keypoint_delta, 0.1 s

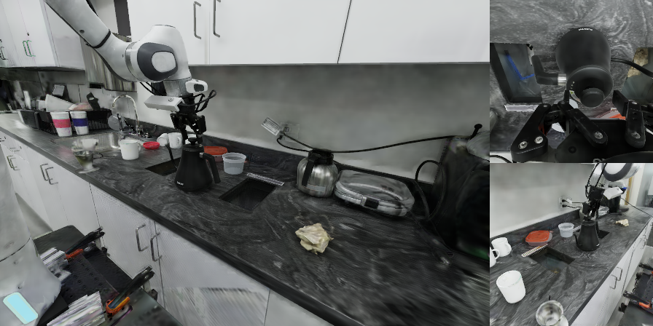R -184 174 690, 13 96 23, -87 0 50, 69. Camera 362, 2 34 94, 100 -7 0

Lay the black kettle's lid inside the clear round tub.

R499498498504499497497499504
